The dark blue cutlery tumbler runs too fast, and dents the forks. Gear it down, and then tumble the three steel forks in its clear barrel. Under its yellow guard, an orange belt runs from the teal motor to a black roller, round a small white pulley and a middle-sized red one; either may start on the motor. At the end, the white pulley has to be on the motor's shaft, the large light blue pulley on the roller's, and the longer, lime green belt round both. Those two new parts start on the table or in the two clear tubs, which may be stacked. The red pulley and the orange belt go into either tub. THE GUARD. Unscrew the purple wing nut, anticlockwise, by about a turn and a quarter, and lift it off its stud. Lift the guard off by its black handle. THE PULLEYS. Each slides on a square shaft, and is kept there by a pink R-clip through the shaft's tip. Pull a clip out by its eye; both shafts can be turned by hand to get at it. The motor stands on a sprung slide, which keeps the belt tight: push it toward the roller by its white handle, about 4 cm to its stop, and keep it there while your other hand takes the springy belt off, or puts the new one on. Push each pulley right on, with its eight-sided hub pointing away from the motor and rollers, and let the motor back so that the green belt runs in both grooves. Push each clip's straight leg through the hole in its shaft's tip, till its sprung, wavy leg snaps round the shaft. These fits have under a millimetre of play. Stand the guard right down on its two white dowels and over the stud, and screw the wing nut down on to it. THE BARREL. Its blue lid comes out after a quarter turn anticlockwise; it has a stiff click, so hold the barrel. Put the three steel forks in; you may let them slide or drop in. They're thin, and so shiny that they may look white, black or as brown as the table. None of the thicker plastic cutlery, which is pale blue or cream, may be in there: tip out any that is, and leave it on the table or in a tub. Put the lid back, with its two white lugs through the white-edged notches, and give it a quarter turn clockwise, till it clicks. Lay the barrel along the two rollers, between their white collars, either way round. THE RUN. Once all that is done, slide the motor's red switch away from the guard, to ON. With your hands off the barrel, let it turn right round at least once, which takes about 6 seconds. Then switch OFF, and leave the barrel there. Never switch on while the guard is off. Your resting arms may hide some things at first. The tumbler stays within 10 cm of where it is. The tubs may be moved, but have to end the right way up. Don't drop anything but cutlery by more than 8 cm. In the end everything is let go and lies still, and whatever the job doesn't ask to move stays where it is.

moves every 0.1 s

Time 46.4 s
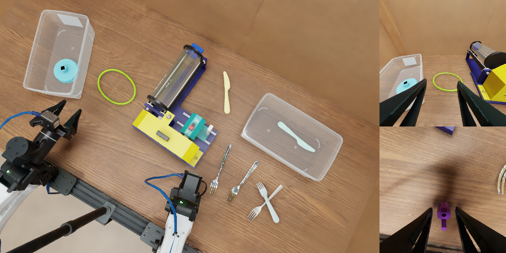C581 R494740224499600500597501475043 L408697301551517584584507447050

L534488490498518517485
L534487489499519517493
L536488488499520517500
R500489500 L536489488499521517500
R500477501 L537489488499521516500
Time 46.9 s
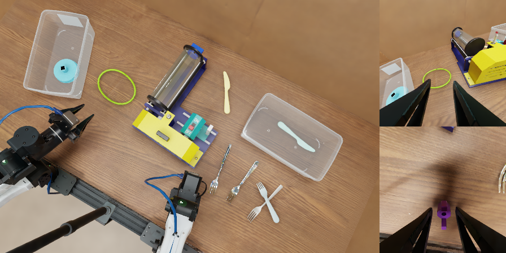C581 R493739222498600497597502475044 L422696296564536568565521427040

R502465505502499500500 L537488488499521516500
R506456518507497499500 L538488487498522516500
R510453523511491503500 L538487487498522515500
R511453522513485506500 L538487487499522514500
R512453523515480509500 L538487487499522514500
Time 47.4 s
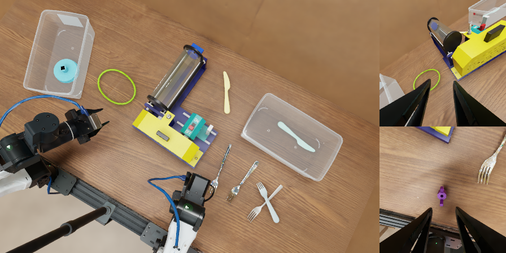C581 R495725223492600499598508480044 L435695291567558546537527411040

R510453523516476510500 L538487487498522514500
R509454524516473510500 L538486488498522513500
R508456523516472511500 L538487487498522513500
R509459525517472510500 L539485487498523512500
R510461528518473510500 L540487487497523512500
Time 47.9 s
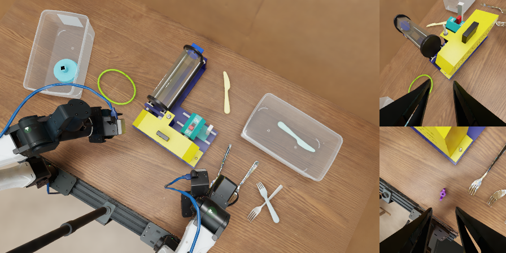C581 R500710228475597508597524508044 L448694286559577523506525403040

R512465532519474509500 L539488487497523512500
R513469534520475508500 L539489486497523512500
R514474538522476507500 L540489486497523512500
R515477541523477506500 L540490487496522511500
R515483545523478506500 L539493487496522511500
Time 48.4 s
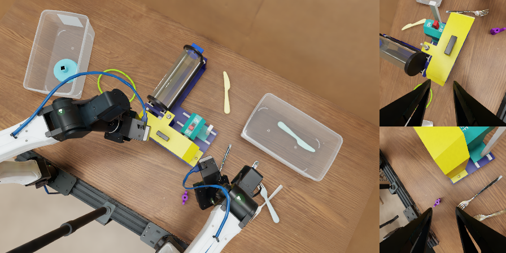C581 R507703240461590518587529539044 L461692282542591503475515404040

R515486546523480505500 L538495487496521511500
R510488536519485503500 L529496490497517506500
R511490536519487503500 L528498491497516505500
R515491541520487502500 L527500489496516508500
R515493539519489502500 L528501490496515506500
